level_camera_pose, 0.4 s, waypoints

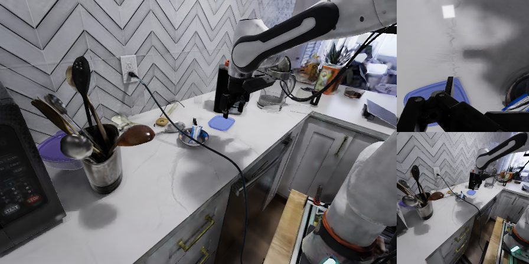R 167 341 718, 3 100 6, -77 6 -64, 88. Camera 476, 4 52 86, 100 -7 0
R542585430503600506423506436088

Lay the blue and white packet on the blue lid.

R517587434502599490402500482072
